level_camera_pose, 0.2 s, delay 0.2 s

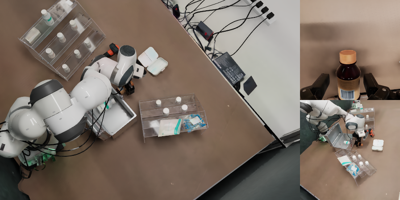R -143 1472 539, -13 98 -12, 57 -2 -82, 63. Camera 1493, 0 95 30, 100 0 0
R464868385487598488557498418063

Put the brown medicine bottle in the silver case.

R465869386488599488557497418062
